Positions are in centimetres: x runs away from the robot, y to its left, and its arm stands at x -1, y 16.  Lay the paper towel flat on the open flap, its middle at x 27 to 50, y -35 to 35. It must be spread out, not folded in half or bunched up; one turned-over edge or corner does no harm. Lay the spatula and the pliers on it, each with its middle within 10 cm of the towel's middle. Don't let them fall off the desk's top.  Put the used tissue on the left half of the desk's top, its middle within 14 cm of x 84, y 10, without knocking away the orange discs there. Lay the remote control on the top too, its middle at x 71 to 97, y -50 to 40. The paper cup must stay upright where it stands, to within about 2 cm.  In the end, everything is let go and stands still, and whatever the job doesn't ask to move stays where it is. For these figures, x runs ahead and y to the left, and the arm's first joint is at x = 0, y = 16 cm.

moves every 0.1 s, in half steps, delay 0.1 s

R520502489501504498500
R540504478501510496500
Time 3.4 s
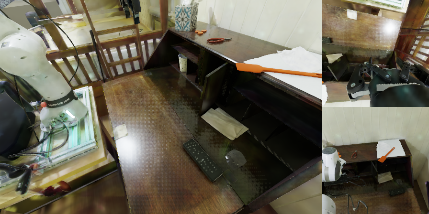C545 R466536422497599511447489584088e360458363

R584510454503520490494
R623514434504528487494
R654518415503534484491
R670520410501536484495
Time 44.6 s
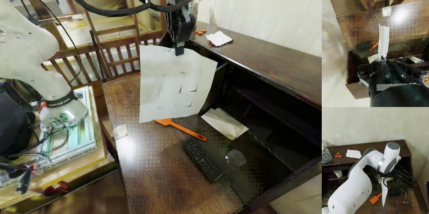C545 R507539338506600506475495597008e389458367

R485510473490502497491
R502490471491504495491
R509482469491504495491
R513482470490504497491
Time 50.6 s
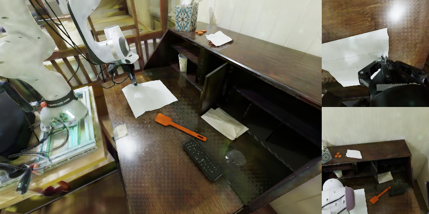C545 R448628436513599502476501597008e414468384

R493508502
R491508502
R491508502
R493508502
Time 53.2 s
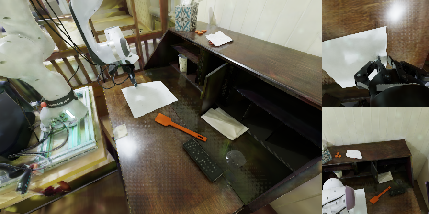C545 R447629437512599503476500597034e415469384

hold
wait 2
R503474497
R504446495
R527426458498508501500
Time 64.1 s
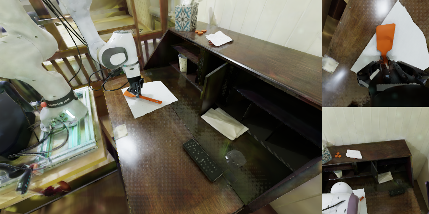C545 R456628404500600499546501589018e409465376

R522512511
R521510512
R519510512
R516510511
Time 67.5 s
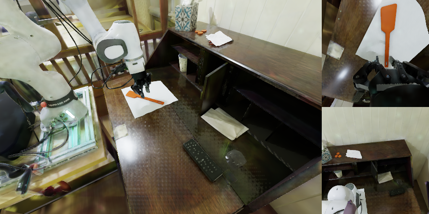C545 R470616389509600496553499585045e399461374

R605502353487522486510
R612508359490522485505
R617512363490522485510
R619518362490522485505
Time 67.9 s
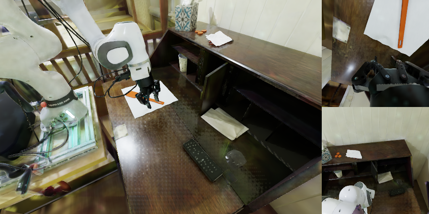C545 R483613365516598486562501578056e402462368

R621520362488522484509
R622522360488522484505
R624522359487522486510
R624524359485522485505e597560476
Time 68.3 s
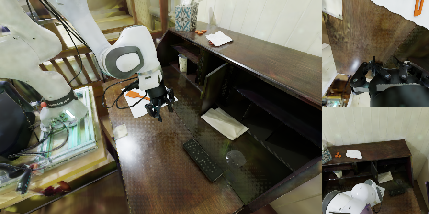C545 R500611340523594476572500569066e411467361

R625524357483522487510e599566481
R625524357481520486505
R619526368482518489508
R611526374482516489500
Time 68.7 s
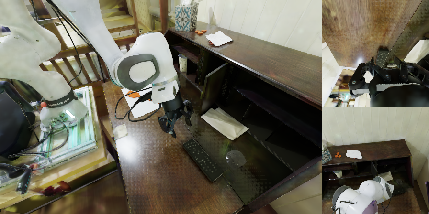C545 R516610319526591467580499560076e420473357

R591526395483512493506
R575526413485510496500
R551526446488506499500
R534522468490504499500
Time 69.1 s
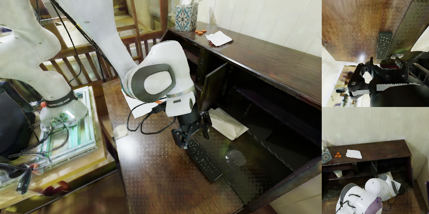C545 R526611306528588461584498555082e427479355

R520520481491502502500
R514518487493500502500
R510516488493500504500
R510516488493500504500
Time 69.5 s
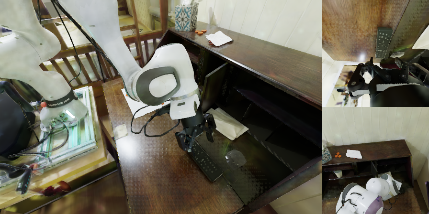C545 R527612305528587460584498554082e429481354

R509516490493500502500
R506512493
R504508495
hold
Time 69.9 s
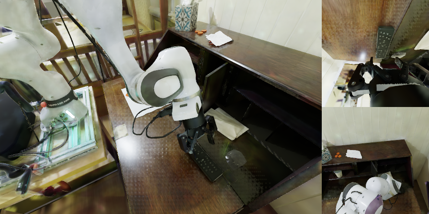C545 R528614304527587458584500555082e431482355

hold
R498496499
R498496501
R497496503
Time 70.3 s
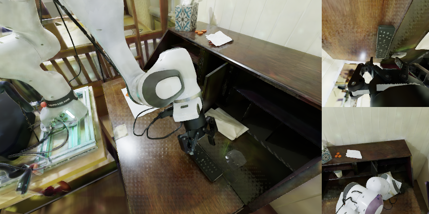C545 R529614304527586458584500555082e431483355

R497496503
R497496503
R497496503
R497496503
R497496503
R495516503502506501500
R494538505502512501500
R494552505502512501500
R496562505500510500500
R502564501
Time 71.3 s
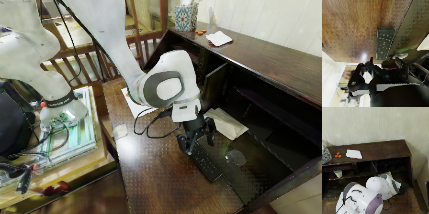C545 R527618305525587457587500550082e433485355

R507562496
R514552494
R516546494
R518538495
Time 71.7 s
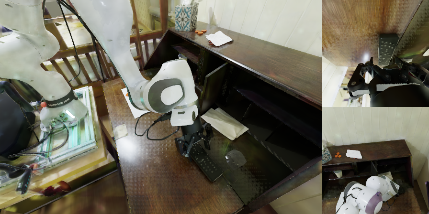C545 R526625305522587455588502548082e436488356

R518534497
R515526498
R515522498503496497500
R515516500503496497500
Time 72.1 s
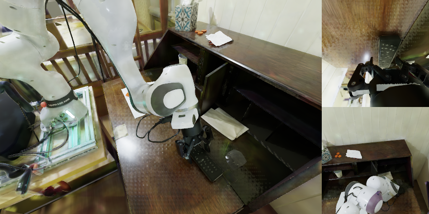C545 R526627304522586455588502548082e438490357

R515514500503496497500
R513514499503496497500
R512514501503496497500
R511514499
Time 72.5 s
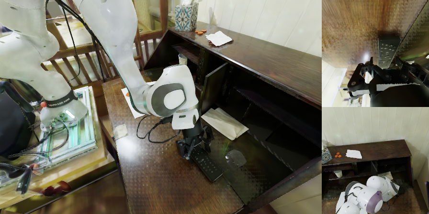C545 R527628305523586455588501548082e438491356

R506510500
R504506499
hold
hold
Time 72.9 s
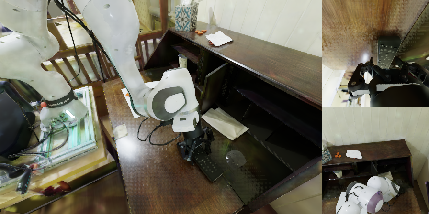C545 R528630304524587456587500549082e439492356

R500496500
hold
hold
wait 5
R498498501500500500460
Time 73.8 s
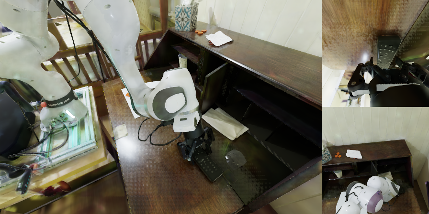C545 R528629304525587456587500549082e440493356

R498498501500500500460
R498498501500500500460
R498498501500500500460
R498496501500500500460
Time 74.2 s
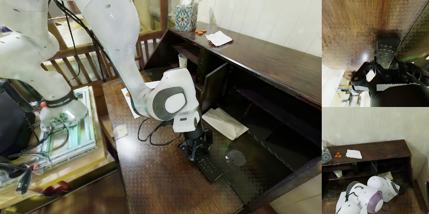C545 R528629304525586456587500549054e440493356

R498496501502500501460
R498496501502500501460
R498498501502500501460
hold
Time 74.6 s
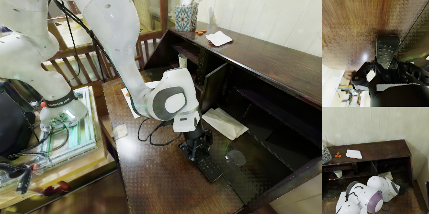C545 R528629304525586456587500549054e439493356

hold
hold
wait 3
R499470502
R501440502
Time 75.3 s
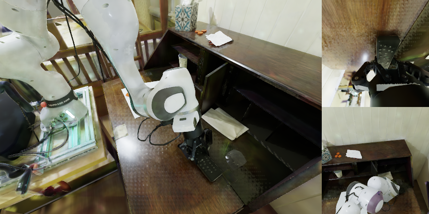C545 R528629304525587457587500549054e438491356

R503390511499498502490
R500350521498496501490
R497326539497492503490
R495318555497490503490
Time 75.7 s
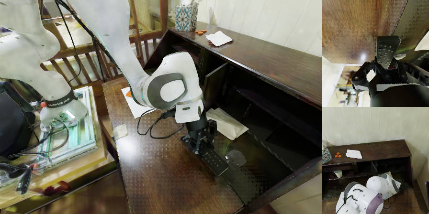C545 R531614306527587458585498552054e432484355

R491320566496488505490
R490326570498486506490
R494334571498486506490
R498338570498486506490
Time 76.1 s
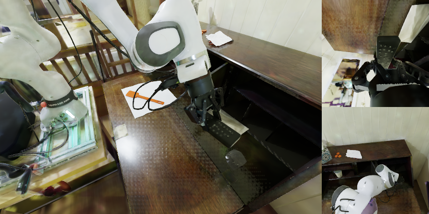C545 R534582318532586460580498560054e416470360

R519350578498484506490
R537362588498484506490
R569390599500482506490
R598414608501482504490
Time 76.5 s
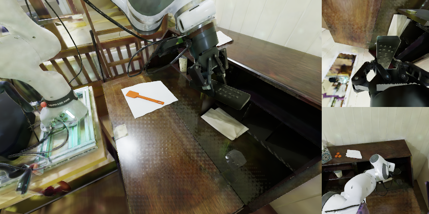C545 R537562329535586463574499567054e407464365

R625450613501484504490
R646478615501486504490
R663504614501486504490
R673518613503486505490
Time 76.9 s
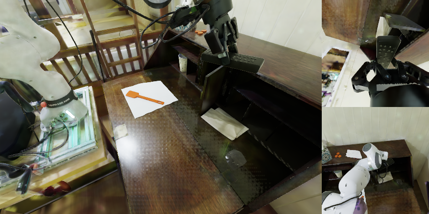C545 R553549350539586466566500575054e413467369

R677522609501488504490e656614531
R679520608501488504490e657632539
R665522598499490504490
R652524588499490502490
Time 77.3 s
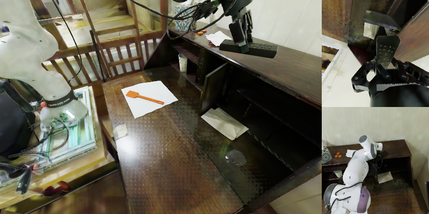C545 R572550366541586470560499580054e427477371

R626538561
R603548540
R579558521
R563560512
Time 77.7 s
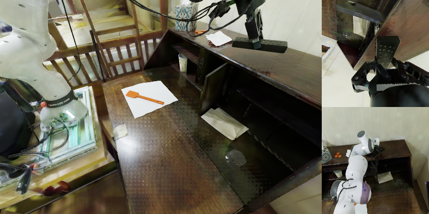C545 R587554375542587473556499583054e440491375

R543554508
R531546507
R521538506
R515534506
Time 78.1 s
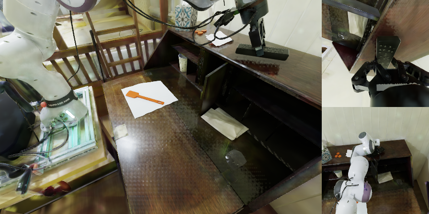C545 R592561376541587473556499583054e445499375

R513526506
R513520506
R513516506
R513514506
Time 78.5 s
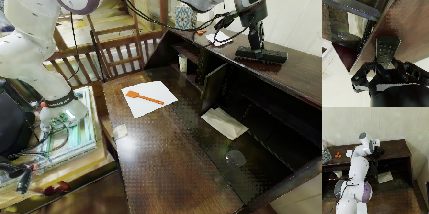C545 R592562376541587473556499583054e446501376

R513514506
R512512508
R511508505
R506502502
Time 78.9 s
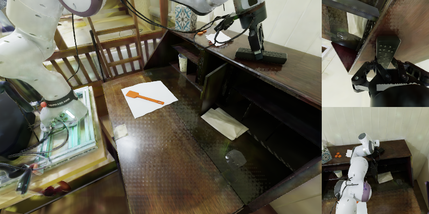C545 R593565377541587472555501583054e447503377

R502498499
R497496495
R497496497
R496498499
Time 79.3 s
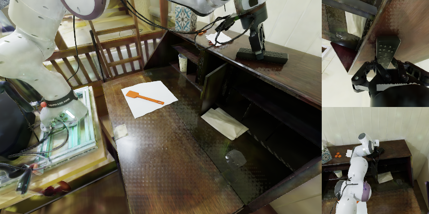C545 R594564377541586471557500582054e448504377

R496500499
R496502501
hold
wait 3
R496502501499498502522
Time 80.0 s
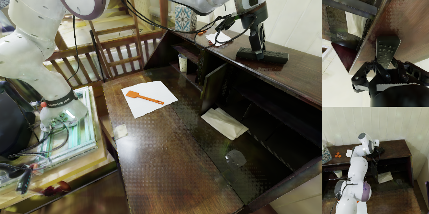C545 R594564377541587471557500582054e448504377

R496500501499498502522
R498500501500498500522
R498500501500498500514
R498500501500498500505
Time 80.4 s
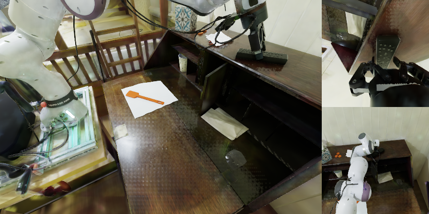C545 R594564377541587471557500582074e448504377

hold
hold
hold
hold
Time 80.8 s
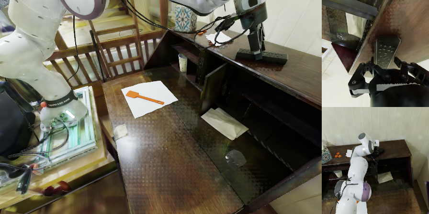C545 R593565377541587471557500582076e447504377

hold
hold
hold
R503500497
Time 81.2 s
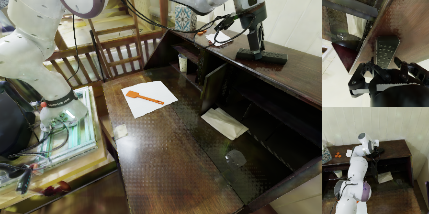C545 R593564377541587472557500582076e447503377

R503500497
hold
hold
hold
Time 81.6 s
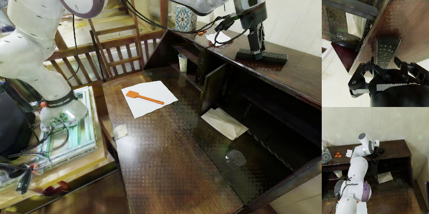C545 R593564377541587472557500582076e447503377

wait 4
R494472500
R485444500
R468420532499492502500
R448408564499482504500
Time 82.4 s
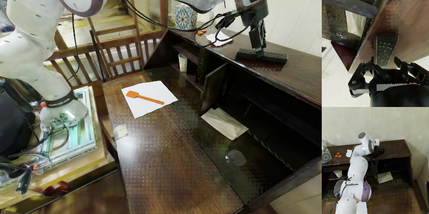C545 R593560377543586472555499583076e446501377

R433438610498470506489
R423470642498462506489
R422500661498458506486
R424516663497456503494
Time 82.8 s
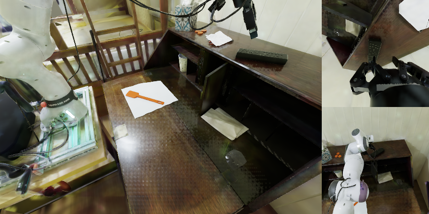C545 R585549398547587482539499592064e439490380

R429520659498454501489
R433516653496454501493
R436512650496454501488
R438510651496454499493
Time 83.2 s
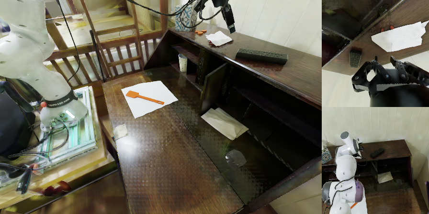C545 R576552422548587493517498598051e434485383

R447508641496456499490
R452508630497460497495e484492533
R467506601497468497494e490498528
R475506580498476499500
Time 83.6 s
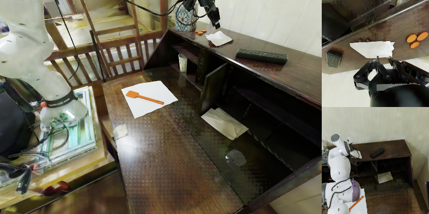C545 R567553449550587505491500600040e431483387

R488502540500486500500
R500500515500494500500
R504500499
R506500495
